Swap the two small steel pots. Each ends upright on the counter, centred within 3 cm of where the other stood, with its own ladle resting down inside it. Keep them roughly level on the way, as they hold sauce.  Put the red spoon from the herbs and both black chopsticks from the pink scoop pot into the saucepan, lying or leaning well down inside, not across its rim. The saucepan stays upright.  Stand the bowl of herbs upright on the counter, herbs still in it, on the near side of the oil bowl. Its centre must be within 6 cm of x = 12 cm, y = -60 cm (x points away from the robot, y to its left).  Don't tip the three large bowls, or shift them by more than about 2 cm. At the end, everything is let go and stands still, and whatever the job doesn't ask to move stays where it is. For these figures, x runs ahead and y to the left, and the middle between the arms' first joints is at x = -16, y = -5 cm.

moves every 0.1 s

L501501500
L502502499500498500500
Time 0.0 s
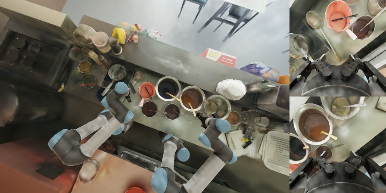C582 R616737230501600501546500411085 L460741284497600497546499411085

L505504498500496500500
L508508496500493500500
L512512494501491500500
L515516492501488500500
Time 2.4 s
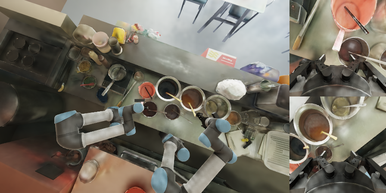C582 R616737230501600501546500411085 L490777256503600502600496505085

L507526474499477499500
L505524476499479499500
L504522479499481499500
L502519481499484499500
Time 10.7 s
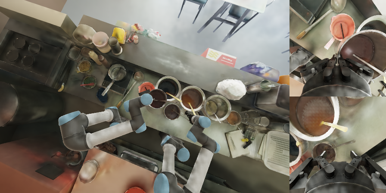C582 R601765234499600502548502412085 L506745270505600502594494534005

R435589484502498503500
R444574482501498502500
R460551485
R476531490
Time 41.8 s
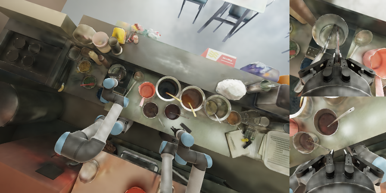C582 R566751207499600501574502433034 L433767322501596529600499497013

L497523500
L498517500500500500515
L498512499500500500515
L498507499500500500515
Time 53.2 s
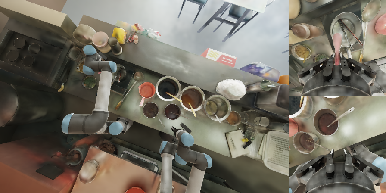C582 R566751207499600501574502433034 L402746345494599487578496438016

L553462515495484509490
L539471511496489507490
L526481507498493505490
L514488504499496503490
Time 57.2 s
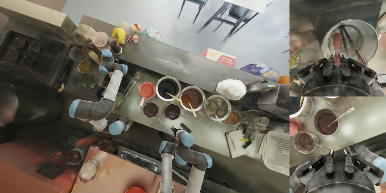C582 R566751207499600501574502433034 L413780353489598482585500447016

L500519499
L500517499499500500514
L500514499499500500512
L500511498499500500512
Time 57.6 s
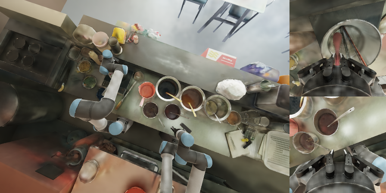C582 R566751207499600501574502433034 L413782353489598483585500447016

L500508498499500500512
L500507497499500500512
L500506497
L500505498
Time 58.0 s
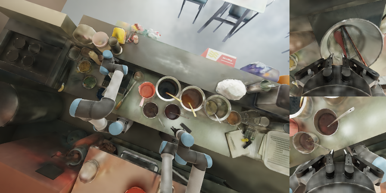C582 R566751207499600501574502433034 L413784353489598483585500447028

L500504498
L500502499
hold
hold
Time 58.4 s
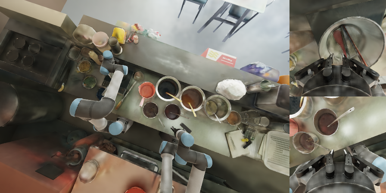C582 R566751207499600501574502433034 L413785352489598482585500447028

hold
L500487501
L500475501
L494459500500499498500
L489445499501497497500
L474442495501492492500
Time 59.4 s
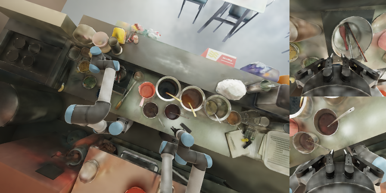C582 R566751207499600501574502433034 L403766350502598481590490457028

L477478496502493493500
L487485498502496496500
L493490500501498498500
L496492500
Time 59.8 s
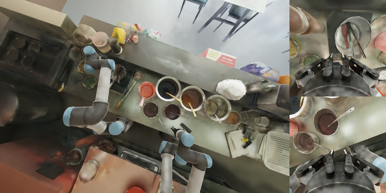C582 R566751207499600501574502433034 L399763349507598482591486461028

L498493501
L499495501
L500496501
L500498500
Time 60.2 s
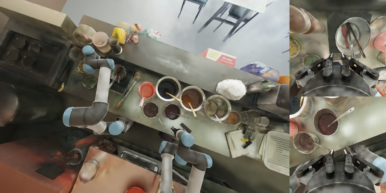C582 R566751207499600501574502433034 L398762349508598483591486462028

hold
hold
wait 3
L492505501500499499500
L468514503498495495500
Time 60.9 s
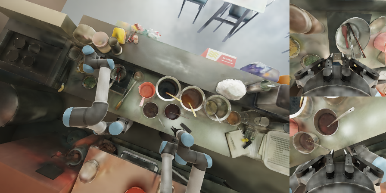C582 R566751207499600501574502433034 L398762349508598483591486462028

L432527504497489490500
L391543502496482483500
L403538501497484485500
L375549492498480481500
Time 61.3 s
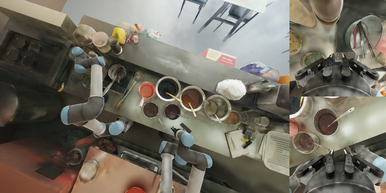C582 R566751207499600501574502433034 L378769350520596482593476473028

L404539491499485485500
L377550478501481481500
L405540481501485486500
L382550467503481483500
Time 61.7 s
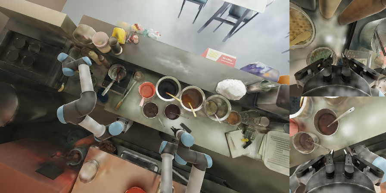C582 R566751207499600501574502433034 L352779346535593486592463486028

L410539472502485487500
L395547460504482485500
L395548453505482485500
L417539461505485488500
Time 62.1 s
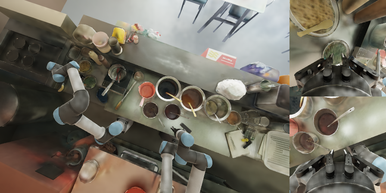C582 R566751207499600501574502433034 L328789338547588495588453497028

L432533465504488490500
L457522477503492494500
L475514486502495496500
L487509492501497498500
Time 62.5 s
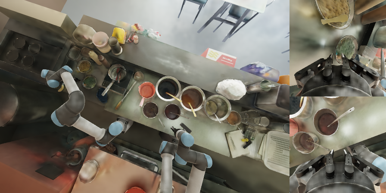C582 R566751207499600501574502433034 L315794331552585502585448503028

L494506496
L497504498
L498504499
L499504499
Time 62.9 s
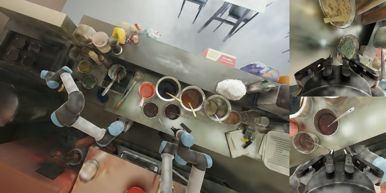C582 R566751207499600501574502433034 L314795331553585502585447503028

L499503500
hold
hold
hold
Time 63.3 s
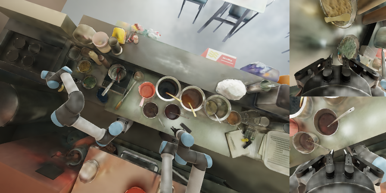C582 R566751207499600501574502433034 L314796331553585502585447503028

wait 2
L504504500
L507509501
L511514501
L513517501
L512514501
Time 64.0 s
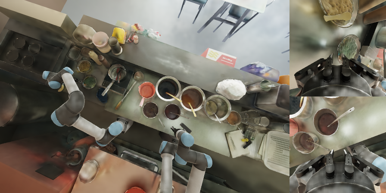C582 R566751207499600501574502433034 L315799331553585502585447503028

L513514501
L513514501
L512512501
L510510501
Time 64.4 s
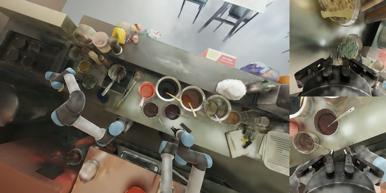C582 R566751207499600501574502433034 L318803331553585502585447503028

L508506501500500500472
L506503501500500500472
L504501501500500500472
L503499500
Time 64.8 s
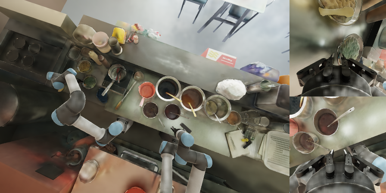C582 R566751207499600501574502433034 L319805331553585502585447503012

L502498500500501500481
L502498500500501500494
hold
hold
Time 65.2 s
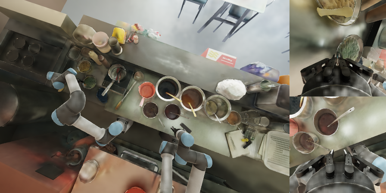C582 R566751207499600501574502433034 L320804331553585502585447503004

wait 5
L501487500
L502475500
L516460496
L529448494
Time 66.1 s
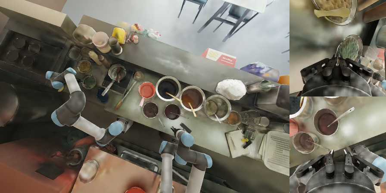C582 R566751207499600501574502433034 L321799330553585502585447503004

L544442490
L555440487
L562440485
L566441484
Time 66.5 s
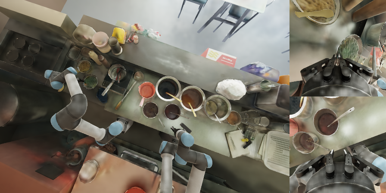C582 R566751207499600501574502433034 L333785328553585502585447502004

L568441483
L569442483
L569442483
L569442483
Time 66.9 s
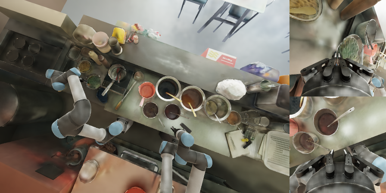C582 R566751207499600501574502433034 L349771324553585502585447502004

L569443483
L569443483
L562449484
L555455486
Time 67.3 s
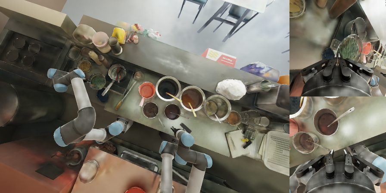C582 R566751207499600501574502433034 L365757320553585502585447502004

L539468490
L525480494
L514489497
L507495498
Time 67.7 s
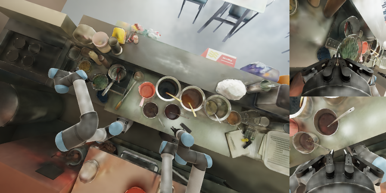C582 R566751207499600501574502433034 L372751318553585502585447502004

L503498499
hold
hold
hold
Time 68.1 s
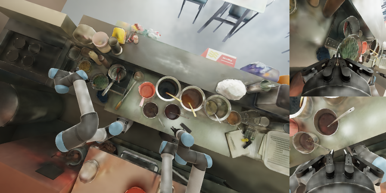C582 R566751207499600501574502433034 L373750318553585502585447503004

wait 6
L503501502
L515500506500501501496
L533498511499502502496
L557496517499504503496
L582494520499505504496
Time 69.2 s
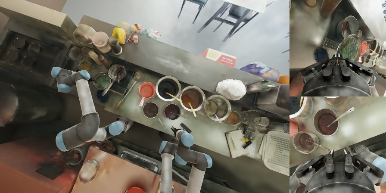C582 R566751207499600501574502433034 L379751320552585500585448502004

L605493521499507505496
L626492517500509505496
L603493511500507504496
L615493503500508504496
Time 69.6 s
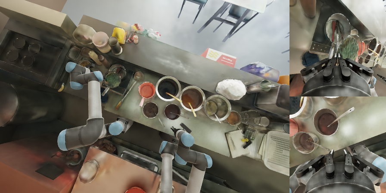C582 R566751207499600501574502433034 L405749325549587497587451497004

L627493493501508503496
L603494492501507502496
L618494481501508502496
L627494469502509502496
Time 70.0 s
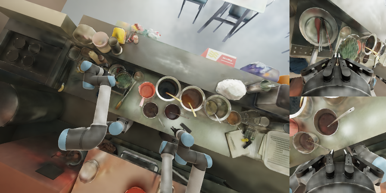C582 R566751207499600501574502433034 L432748324547588494588453491004

L603495471501507501496
L613495458502508500496
L617495445502509499496
L593496453501507499496
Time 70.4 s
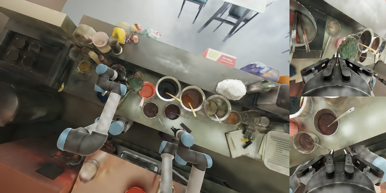C582 R566751207499600501574502433034 L460747315546589492587454485004

L598496440501508498496
L597497430500508498496
L599498418500509497496
L576498432500507497496
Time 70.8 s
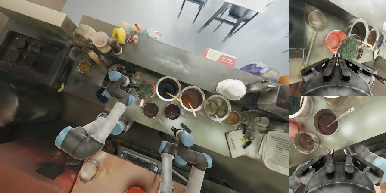C582 R566751207499600501574502433034 L484747300546588489585452479004

L570499427500508496496
L561499427499507496496
L556500425498507496496
L549500428498507496496
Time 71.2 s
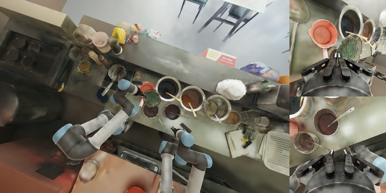C582 R566751207499600501574502433034 L499747283548586486582450474004

L539500437498506496496
L527500452498505497496
L517500468499503498496
L509499481
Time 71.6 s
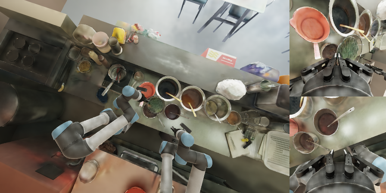C582 R566751207499600501574502433034 L507747271550585482580447472004

L505499490
L502499495
L501499497
L500499498
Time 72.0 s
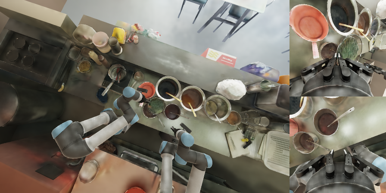C582 R566751207499600501574502433034 L508747269550585482580447471004

hold
hold
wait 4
R497498506501499502500
R489494522502495507500
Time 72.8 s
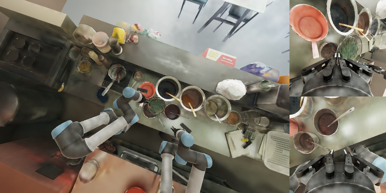C582 R566751207498600501574502433034 L508746269550585482580447471004

R478487546505489515500
R468480573509482523500
R460473597514477529500
R457469612518474532500
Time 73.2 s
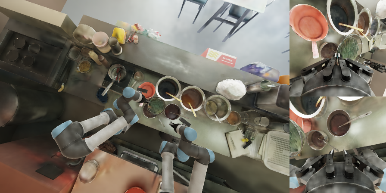C582 R559747222481598506580519444034 L508746269550585482580447471004

R460468616521474532500
R466470608521477529500
R475476586518483523500
R485483559512489515500
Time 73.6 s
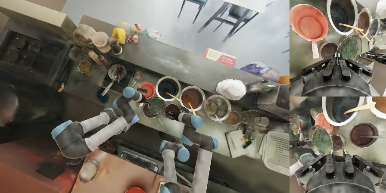C582 R550740247456589515581546465034 L508746269550585482580447471004

R492489536508494509500
R496494519504497505500
R499496510502498502500
R500498505
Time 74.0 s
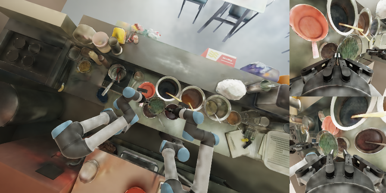C582 R549738253450585517580552470034 L508747269550585482580447471004

R500498503
R500499502
hold
hold
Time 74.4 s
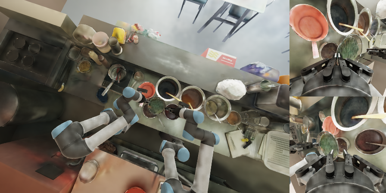C582 R549738254450585517580553471034 L508747269550585482580447471004

hold
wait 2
R498504500500500500488
R496507501500500500488
R495510501500500500488
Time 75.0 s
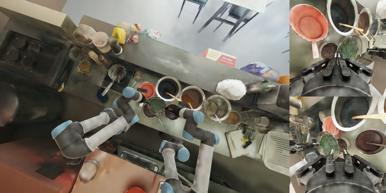C582 R549738254450585517580553471029 L508747269550585482580447471004

R494513502
R494513501
R494513501
R494512501
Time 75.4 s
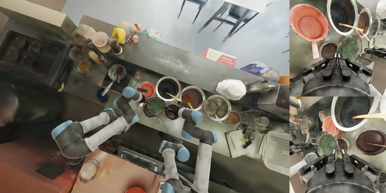C582 R547741255450585518580553471022 L508746269550585482580447471004

R494512501
R495511500
R496510500
R496509500
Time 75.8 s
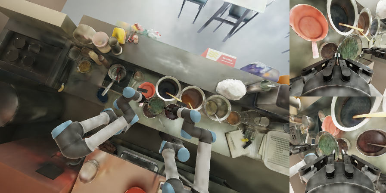C582 R546743256450585518580553471022 L508746269550585482580447471004

R496509500
R497508500
R497508499
R497507499
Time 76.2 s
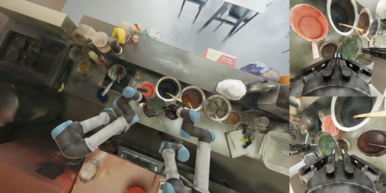C582 R545744256450585518580553471022 L508746269550585482580447471004

R497507499
R498507499
R498507499
R498507499
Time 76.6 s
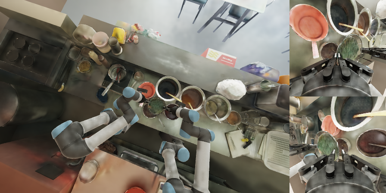C582 R545745256450585518580553471022 L508746269550585482580447471004

R498506499
R498506499
R498506499
R498506499
